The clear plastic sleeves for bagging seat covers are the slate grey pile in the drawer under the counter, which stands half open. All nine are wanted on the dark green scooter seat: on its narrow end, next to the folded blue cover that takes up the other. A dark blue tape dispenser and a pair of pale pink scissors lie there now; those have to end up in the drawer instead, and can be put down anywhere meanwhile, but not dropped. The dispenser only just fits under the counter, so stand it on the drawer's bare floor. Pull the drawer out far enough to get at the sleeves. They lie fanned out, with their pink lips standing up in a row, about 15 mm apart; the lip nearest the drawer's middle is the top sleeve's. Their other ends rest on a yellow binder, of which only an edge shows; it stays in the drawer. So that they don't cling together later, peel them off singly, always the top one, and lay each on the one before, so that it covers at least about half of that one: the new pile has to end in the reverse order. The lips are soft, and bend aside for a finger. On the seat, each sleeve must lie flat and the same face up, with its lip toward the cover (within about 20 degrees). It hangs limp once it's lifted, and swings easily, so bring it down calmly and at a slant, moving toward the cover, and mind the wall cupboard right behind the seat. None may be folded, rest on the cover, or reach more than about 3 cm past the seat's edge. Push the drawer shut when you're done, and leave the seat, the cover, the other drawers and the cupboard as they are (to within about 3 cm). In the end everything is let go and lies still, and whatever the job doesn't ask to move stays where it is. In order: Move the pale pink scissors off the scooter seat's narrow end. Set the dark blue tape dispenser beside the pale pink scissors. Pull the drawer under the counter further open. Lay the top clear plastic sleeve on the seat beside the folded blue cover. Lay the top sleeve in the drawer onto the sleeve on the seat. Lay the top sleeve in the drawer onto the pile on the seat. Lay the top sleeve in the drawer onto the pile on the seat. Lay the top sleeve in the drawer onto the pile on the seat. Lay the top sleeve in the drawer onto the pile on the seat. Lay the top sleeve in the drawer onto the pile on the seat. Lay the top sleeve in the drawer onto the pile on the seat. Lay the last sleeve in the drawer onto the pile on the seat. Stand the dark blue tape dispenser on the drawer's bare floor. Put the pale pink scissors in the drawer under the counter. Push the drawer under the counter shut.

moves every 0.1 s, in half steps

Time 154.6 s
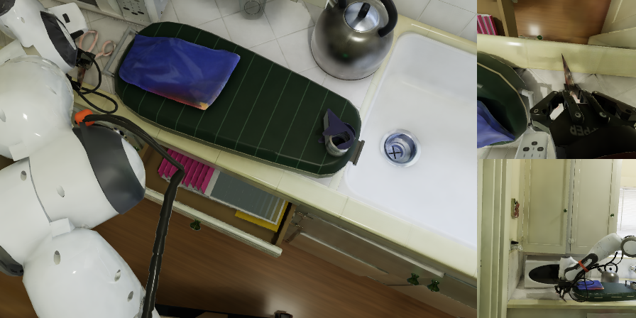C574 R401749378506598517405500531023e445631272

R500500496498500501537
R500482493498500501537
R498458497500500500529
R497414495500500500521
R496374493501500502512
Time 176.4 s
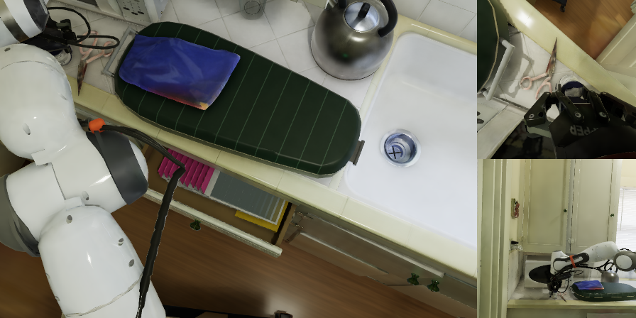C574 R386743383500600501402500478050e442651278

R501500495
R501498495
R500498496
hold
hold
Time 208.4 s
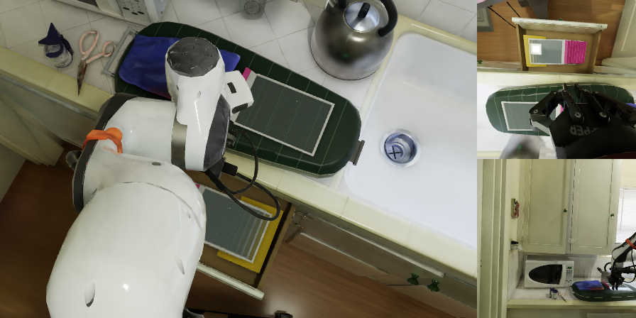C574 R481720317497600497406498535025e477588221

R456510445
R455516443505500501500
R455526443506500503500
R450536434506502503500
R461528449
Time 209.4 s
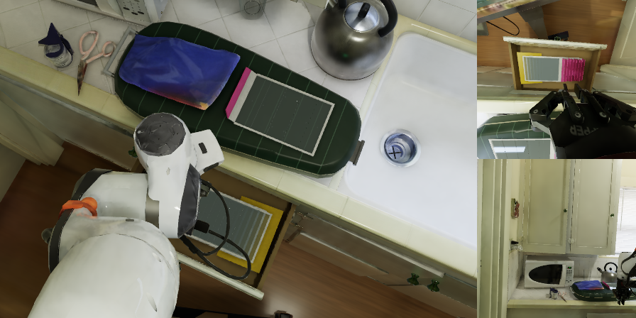C574 R469734296496600499406497533025e475587214

R479604487
R485582497
R485586502500502496500
R485590506
R485602506
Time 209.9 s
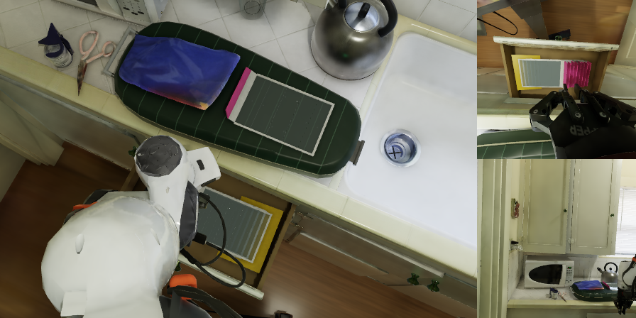C574 R468749293498600500406498534025e474590229

R485582506
R486590508501500497500
R485594514
R486588515
R489594513
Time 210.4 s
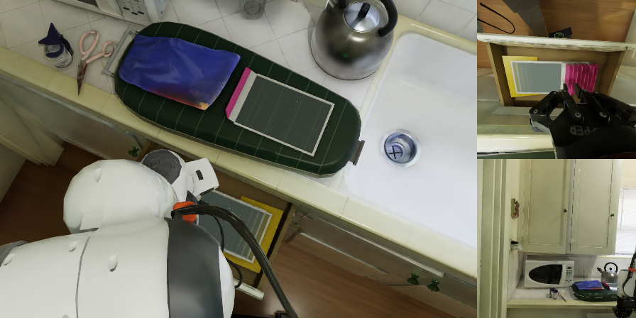C574 R467762292499600500406499534025e472597246

R492592514
R493588516
R492568514
R492560514
R492552514
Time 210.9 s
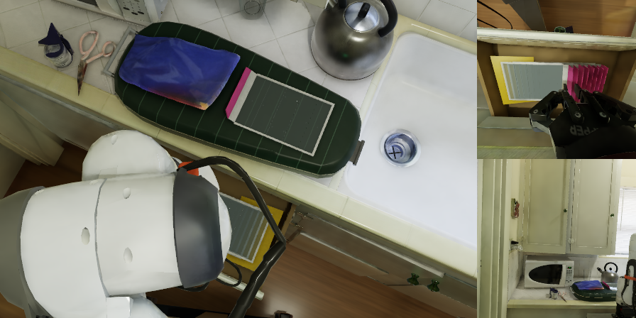C574 R467773292499600499406499535025e471606258

R492548514
R492544514
R493542511
R493538511
R492538510
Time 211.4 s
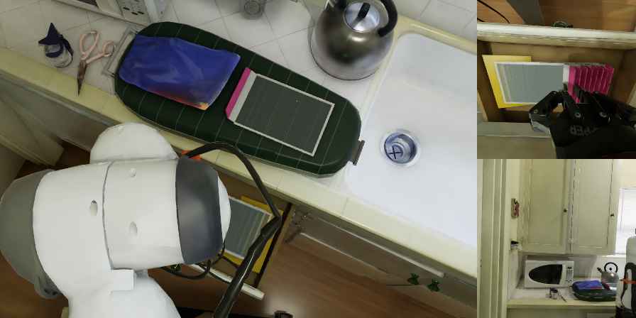C574 R467778293499600499406499535025e471610263

R492536510
R492532510
R492526510
R492522510
R492518510
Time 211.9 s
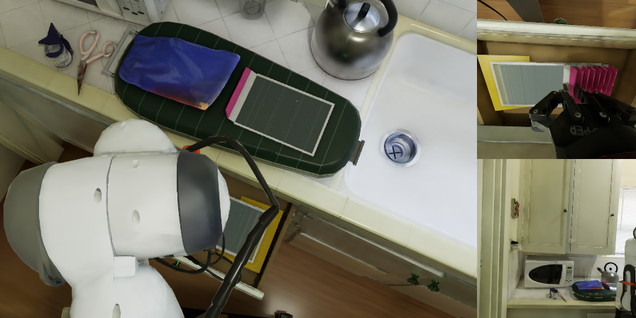C574 R467781293499600499406499535025e471613266

R492514510
R493514509
R493514509
R494512506
R496510505
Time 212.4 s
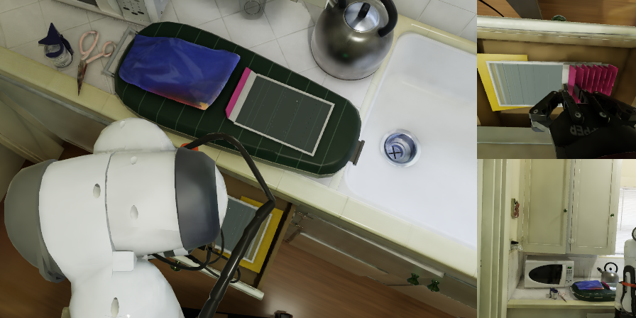C574 R466782294499600500406499534025e470614267

R498506504
hold
hold
hold
hold
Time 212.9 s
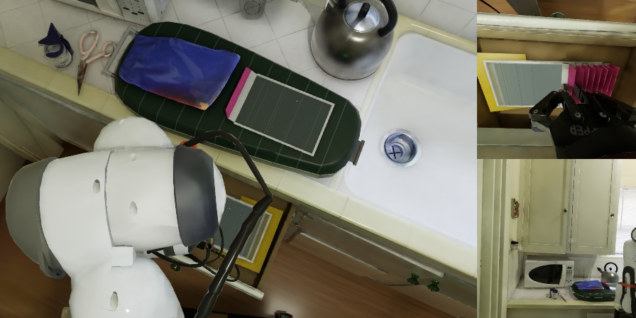C574 R466783294499600500406499534025e469615268

hold
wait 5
R501496497499500498475
R501496497499500498475
R501496497499500498477
R499496498499500498487
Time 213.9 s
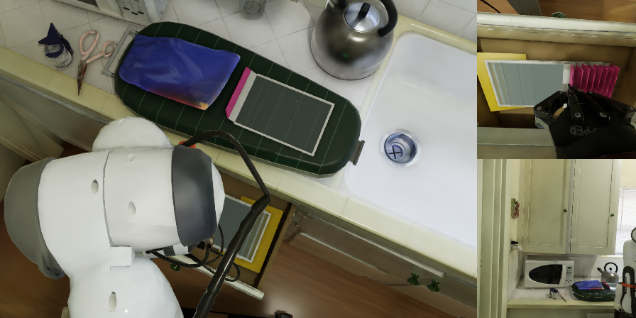C574 R466783294500600500406500534004e469615268

hold
hold
hold
hold
R501498497
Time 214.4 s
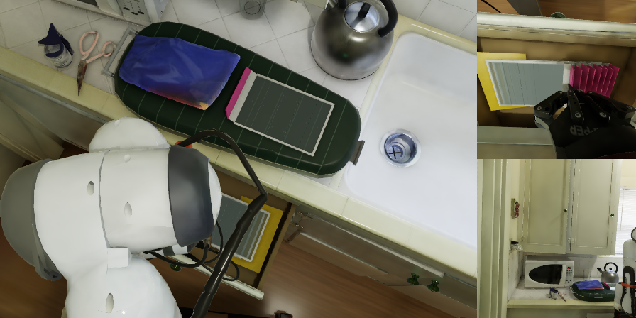C574 R466783294500600500406500534003e468615267

hold
hold
hold
hold
hold
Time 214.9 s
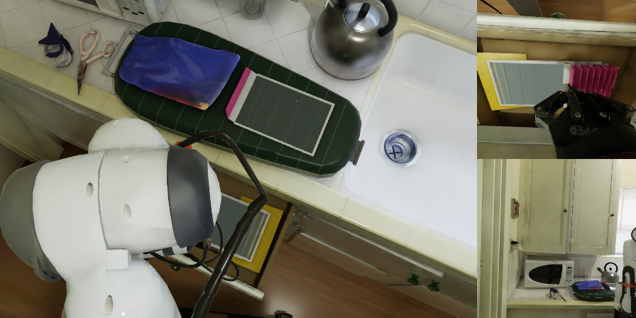C574 R466783294500600500406500534003e468614267

hold
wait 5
R505482497
R509464495
R521424492
R533390490
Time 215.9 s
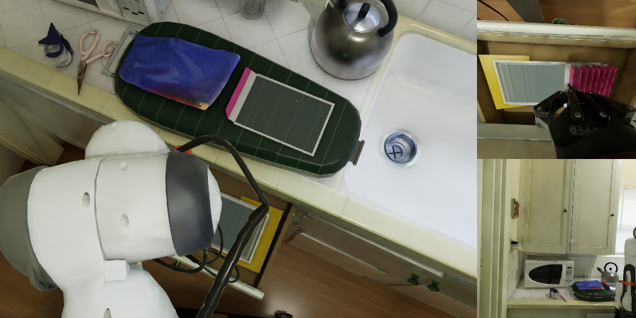C574 R467779293501600499406501535003e469610262

R544366488
R554356485
R560354483
R562356482
R560358483505496501496
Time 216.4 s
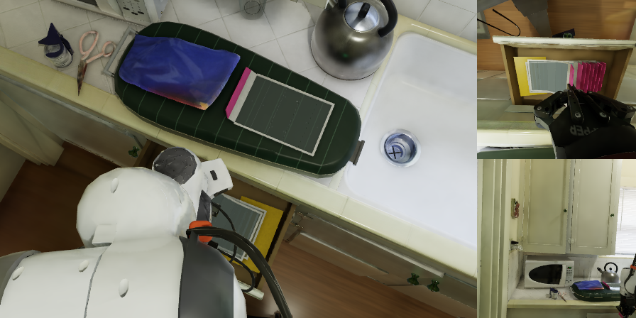C574 R476756290500600497407501537003e475594238

R558360484507496500496
R559362486507496500496
R562362487506496499496
R565362488508498498496
R568362490508498498496
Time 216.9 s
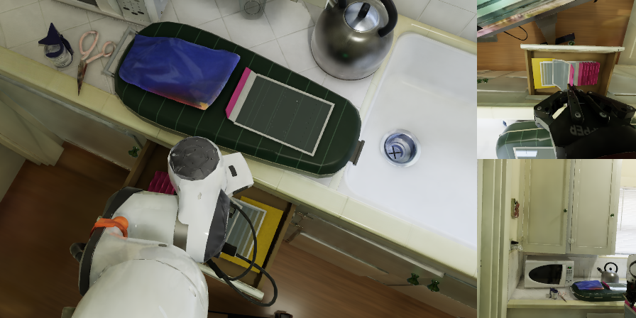C574 R484734287498600496407500537003e477587206

R570364489510496497496
R573364490509496495496
R574364491509496495496
R576362495508498493496
R580362497508498493496
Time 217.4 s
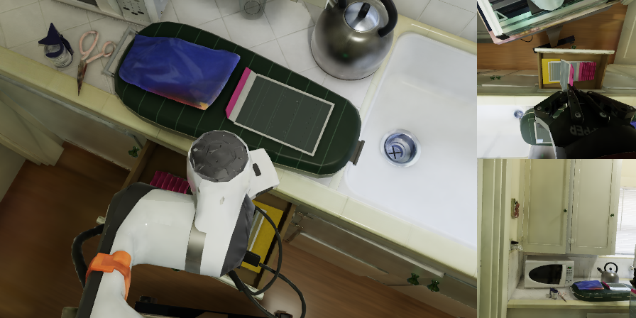C574 R493712282497600498407498537003e476592179

R582362498506498494496
R586364500505498493496
R591366505505500493496
R600372513504500491496
R609378520502500492496
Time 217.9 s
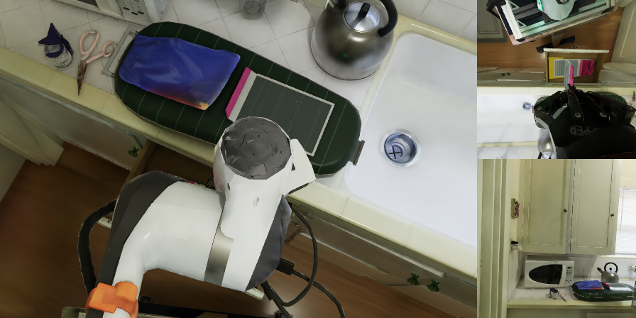C574 R503690280497600500407497537003e474597168

R620392531502500492496
R631404541500500493496
R633426549498500492496
R633444556495500491496
R618462556495500491496
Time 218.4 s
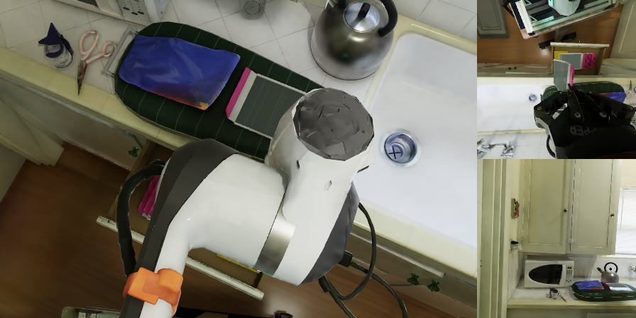C574 R518676285496600503407495537003e476594172

R617474561494500490496
R619480565494500490496
R613482561495500491496
R618486567497498490496
R621488573497498490496
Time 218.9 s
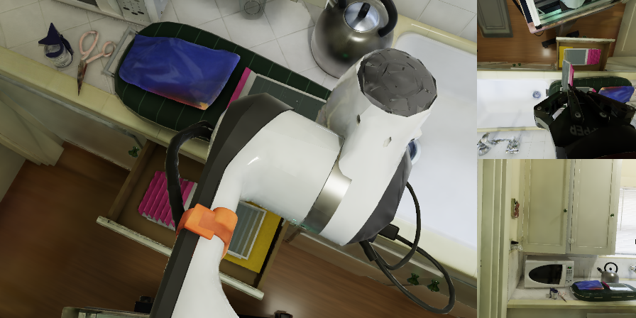C574 R532674292496600500407496537003e480590185

R610490570499500491496
R611492579499500491496
R611492583502500492496
R605492580502498492496
R607496583502498492496
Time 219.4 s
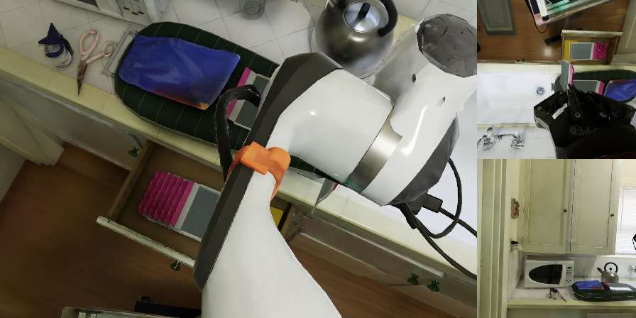C574 R545674300496600499407497537003e484587200

R609498587502500492496
R604498583502500492496
R582510593501500490496
R559522604501498490496
R543526600501498490496
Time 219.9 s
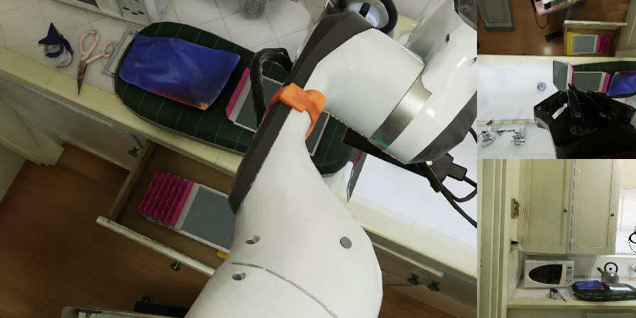C574 R553676311496600500407496538003e487588214

R514532591501498490496
R494534580501500490496
R474534573502500492496
R486522559504502491496
R481528555504504491496
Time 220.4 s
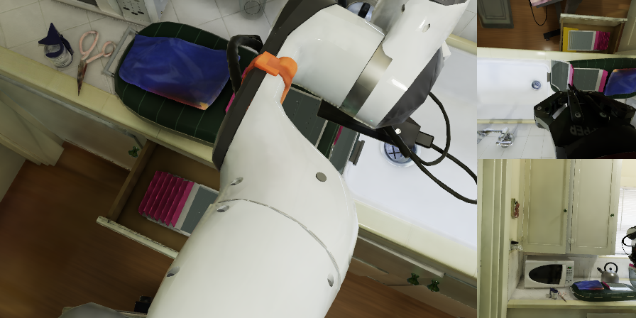C574 R545682321496600498406497535003e487589222

R477536551504504491496
R464546554505504493496
R478538545505504493496
R476542546505504493496
R476546549505504493496
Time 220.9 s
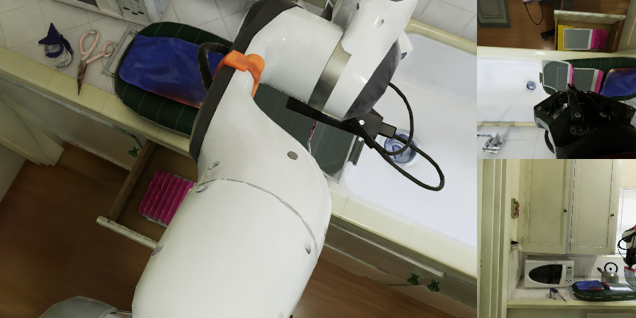C574 R536689326497600497406498535003e486589224

R464554554507504491496
R476546549507504491496
R473552548505504493496
R471556549505504493496
R466562552505504493496
